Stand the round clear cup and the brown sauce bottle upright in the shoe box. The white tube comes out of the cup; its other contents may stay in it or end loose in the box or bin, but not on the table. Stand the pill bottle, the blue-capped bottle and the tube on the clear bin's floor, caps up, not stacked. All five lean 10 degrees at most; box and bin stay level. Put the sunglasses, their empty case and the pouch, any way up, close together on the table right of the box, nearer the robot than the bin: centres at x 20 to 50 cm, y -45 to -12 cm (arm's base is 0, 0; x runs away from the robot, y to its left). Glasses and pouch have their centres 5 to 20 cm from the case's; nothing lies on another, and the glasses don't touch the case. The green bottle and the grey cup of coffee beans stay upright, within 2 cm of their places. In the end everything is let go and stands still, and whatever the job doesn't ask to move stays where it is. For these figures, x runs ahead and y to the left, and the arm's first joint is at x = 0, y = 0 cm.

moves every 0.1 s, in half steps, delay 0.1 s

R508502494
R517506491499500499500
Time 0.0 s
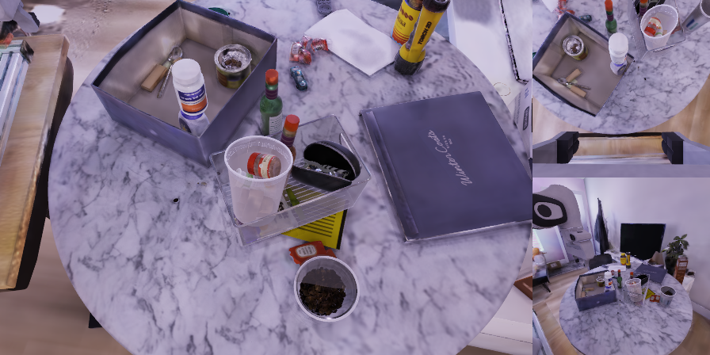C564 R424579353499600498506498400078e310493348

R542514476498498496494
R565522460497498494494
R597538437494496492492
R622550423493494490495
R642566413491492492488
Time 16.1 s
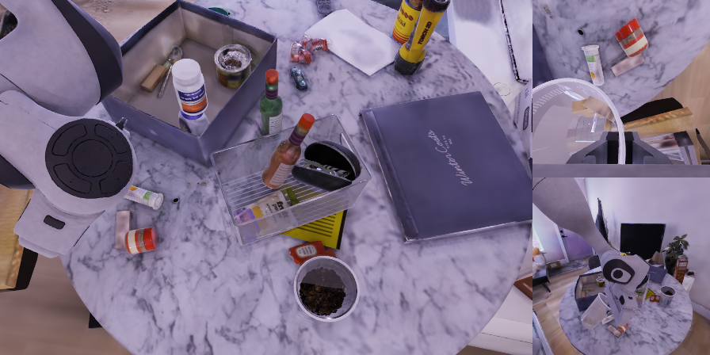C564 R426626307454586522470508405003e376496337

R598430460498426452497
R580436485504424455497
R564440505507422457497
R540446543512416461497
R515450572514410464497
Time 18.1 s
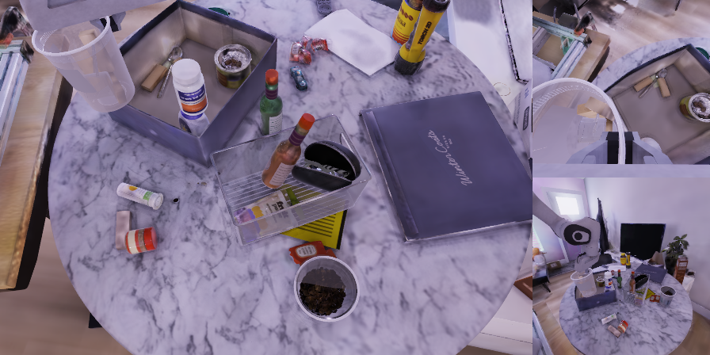C564 R435601371475596513577512563003e348488350

R557516597506406517497
R560516594503406517497
R560516594502406518497
R554530583501418517497
R549544573499428516497
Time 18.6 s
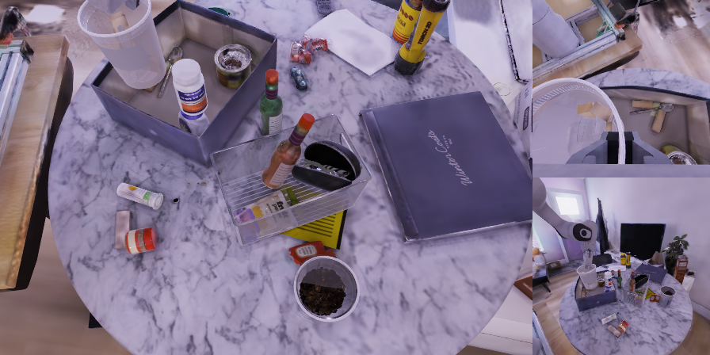C564 R442604389466594497525513596003e364491357

R538578550499452513497
R531606532498470511497
R525630515499486510497
R523642508500494506497
R521634506
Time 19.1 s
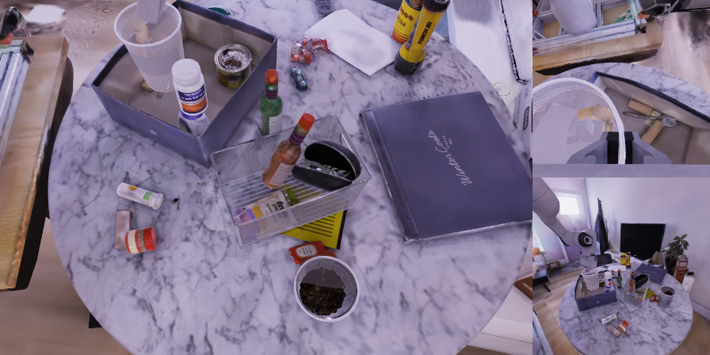C564 R445621394463592488502514599003e377498364

R520620508
R520590508
R520568508
R522548509
R520538508
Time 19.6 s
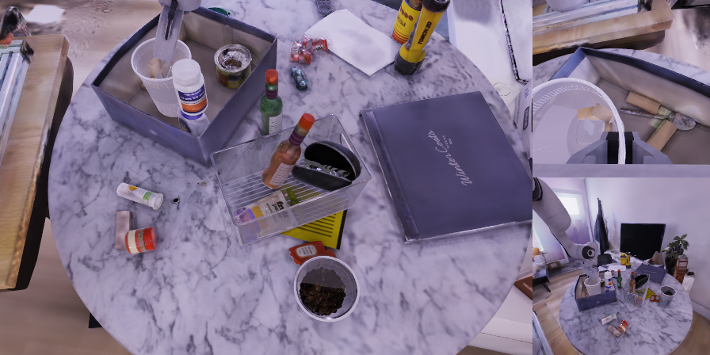C564 R445638394462592487501514599003e387504367

R520524508
R517516508
R516512507
R516510507
R516508507
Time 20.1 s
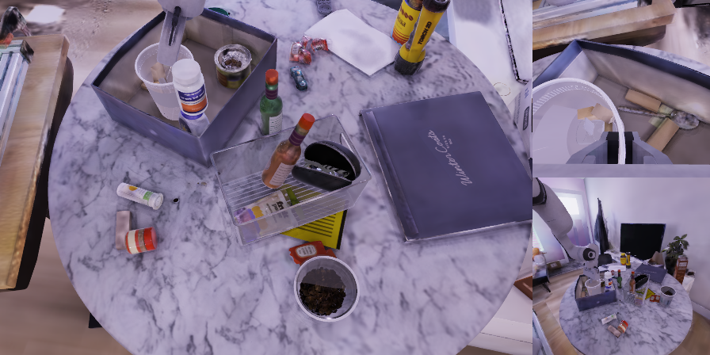C564 R445640395462592487501514599003e390506368

R516510507
R513508504
R509508503
R504504501499504501528
R501502501497502500528
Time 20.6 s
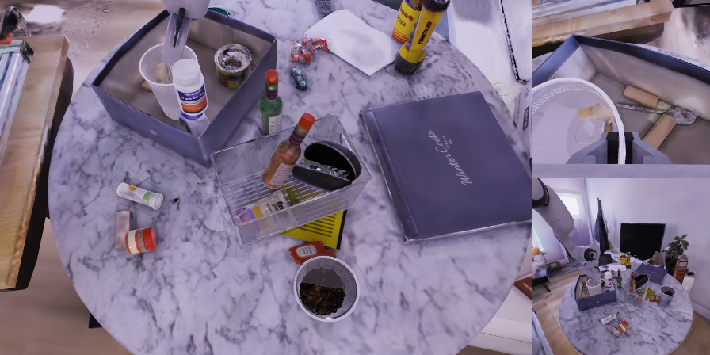C564 R447641395462592489501513599008e391507368

R499502499497502500523
hold
R496498502
R497496500
R497496500
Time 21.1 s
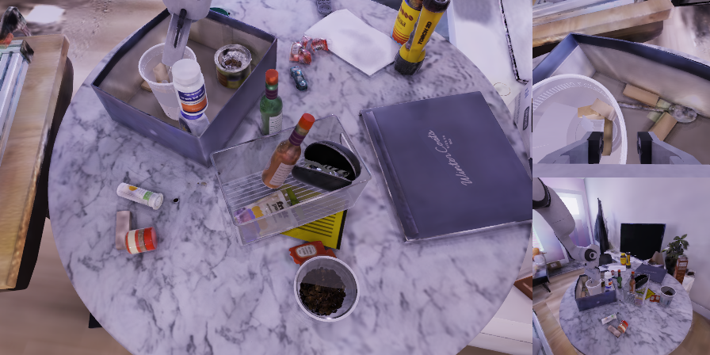C564 R447642395462592488502514599031e392508368

R497496500
R497496500
R497496500
R497496500
R497496500
R497496500
R497496500
R499496499
R499496499
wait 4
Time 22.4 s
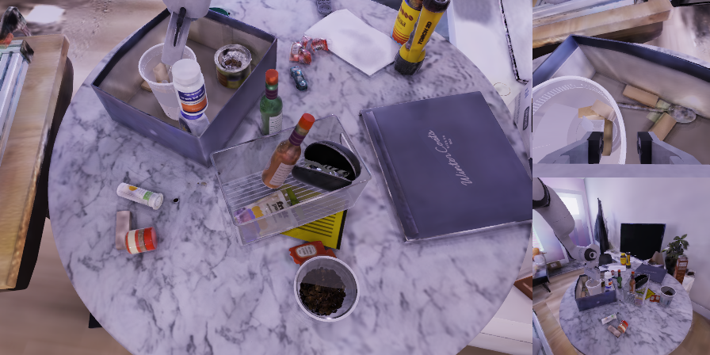C564 R447641396462592488502514599031e391507368

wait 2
R503492500
R507482501
R516450504
R524424506
R526386508
R521362506
R514362491501512499500
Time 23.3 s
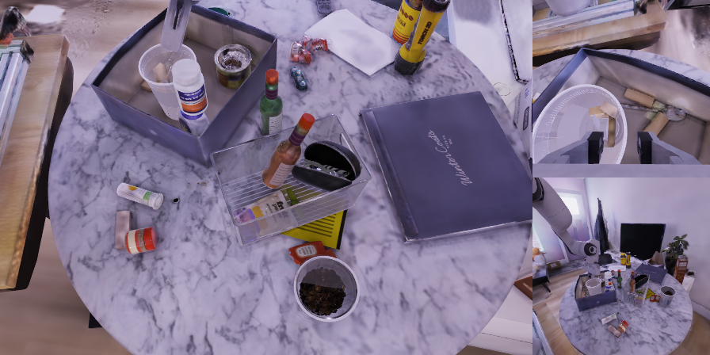C564 R450627396462592487502515599031e385503365

R505372477503524497500
R495402446504550493500
R488428423507572490500
R480456402505588489505
R475470392504594487505
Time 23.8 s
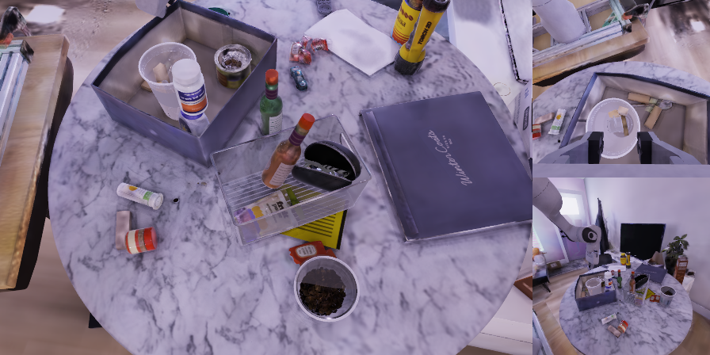C564 R450608387463593497532516593032e373495359

R478480392502598483506
R477484396501600482500
R478486397498600482505
R478490397497602483500
R478498397497602483505
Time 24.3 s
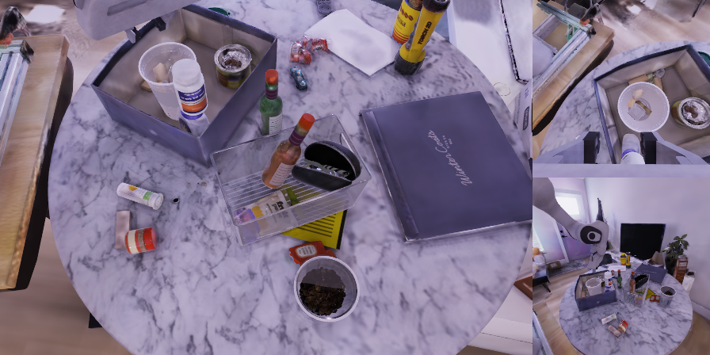C564 R447604365475596513582513556039e360490351

R481506397494602483500
R481518394492602485505
R483526396490602488500
R484540394490600490505
R485550393490600490500
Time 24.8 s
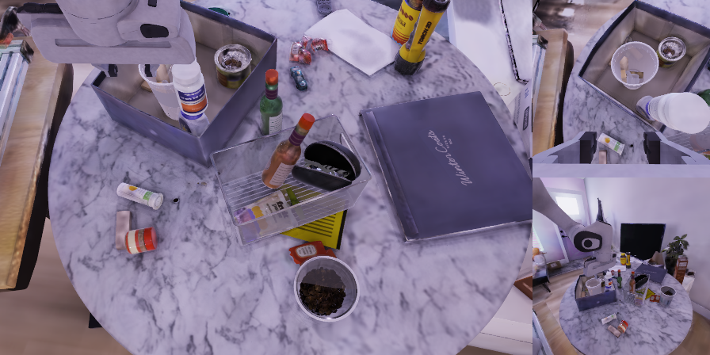C564 R444607345492598517599509495045e353488347

R485566390487600493505
R487578389486602495500
R488590387486600498505
R491600384486600500500
R492606380486600503505
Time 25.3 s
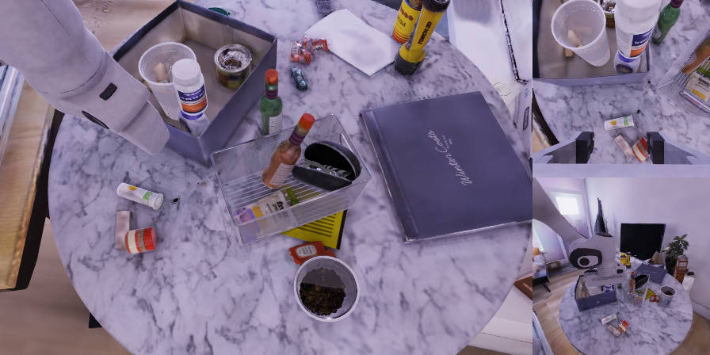C564 R439619326503599510576505436051e358489344

R493608379486600506500
R496610384488596507505
R501610388489590509500
R508606406492572506500
R512604420492556506500
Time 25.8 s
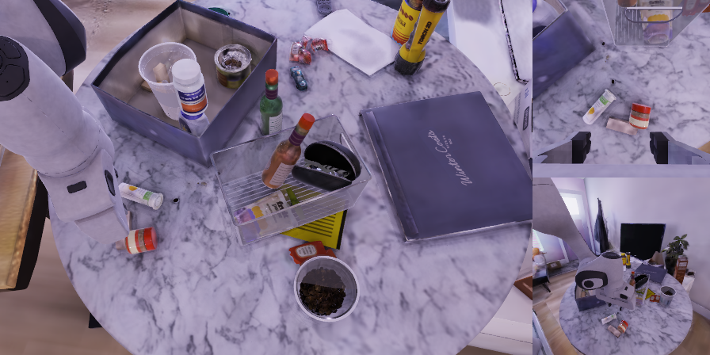C564 R435636307500600503528503404055e374495340

R515590446493536502500
R517574464494522500500
R519552480496512499500
R518532487497506497500
R518520487498504496500
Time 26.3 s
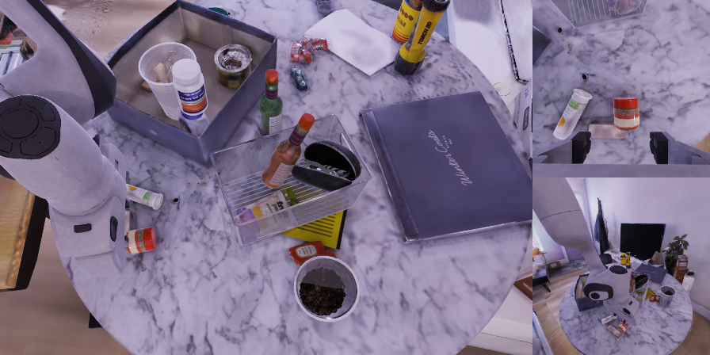C564 R435647302498600501514501401055e386502337

R515512487498504496500
R512512484498504496500
R511512486
R508512488
R505510491
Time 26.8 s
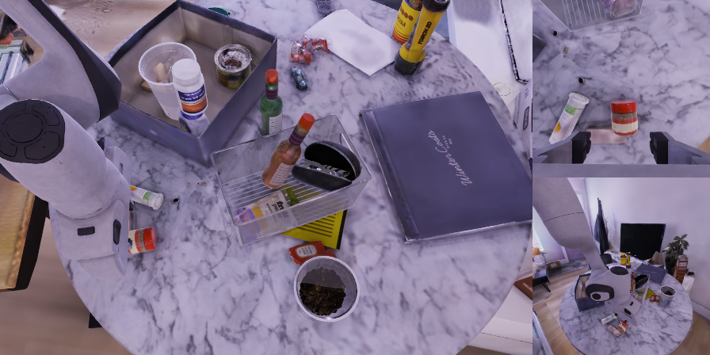C564 R437648301499600501512501401055e387503336

R504508496
hold
hold
hold
R499496501
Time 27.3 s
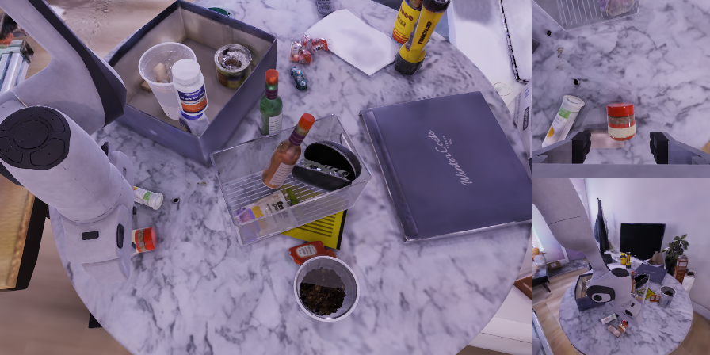C564 R437650300499600500512500401055e389504335

R497496500
R497496500
R497496500
R499496501
R499496501
R499496501
R499504501500498500500
R499512501500496500500
R499528501500492500500
R497544500500490500500
R497560500499488501500
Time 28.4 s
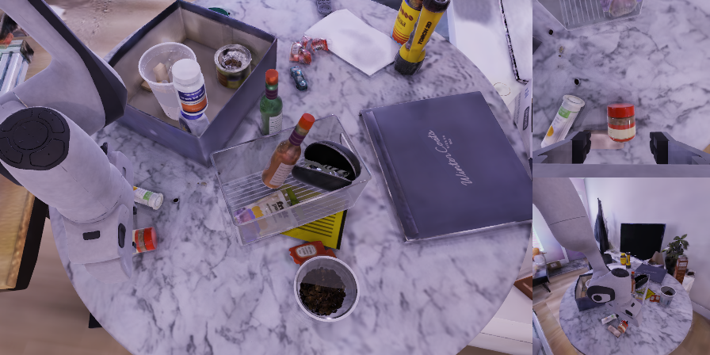C564 R437651300500600500516500401055e390505334

R499572499499488501500
R501578499499488501500
R506582497500490500500
R507572496
R507562496
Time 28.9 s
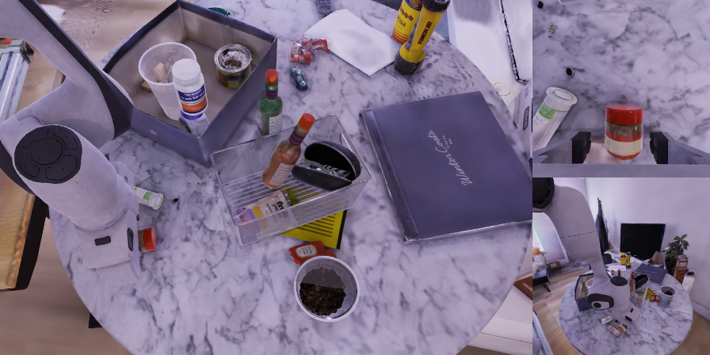C564 R436661301500600500522500403055e395511330

R508542494
R508528497
R510516498
R508512500
R506510500500500500495
